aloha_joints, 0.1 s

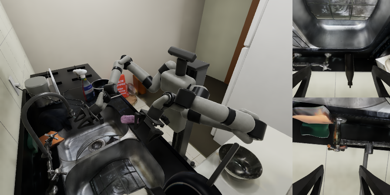R joints 49 140 82 -125 -48 -4 -45, 615 -116 316, 92 5 -40, -9 99 -8, 52. L joints 30 100 94 -141 11 -44 -79, 407 174 378, 60 -1 -80, -1 100 -2, 89. Torso joints 560. Base. Camera 617 523 843, -46 -69 -56, -83 56 0
[0.531, 1.752, 1.646, -2.459, 0.191, -0.767, -1.376, 0.99, 0.849, 2.435, 1.424, -2.180, -0.832, -0.069, -0.790, 0.58, 0.560, 0.000, 0.000, 0.000]

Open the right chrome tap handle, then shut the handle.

[0.531, 1.752, 1.646, -2.459, 0.191, -0.767, -1.376, 0.99, 0.819, 2.552, 1.336, -2.103, -0.834, 0.005, -0.728, 0.58, 0.560, 0.000, 0.000, 0.000]
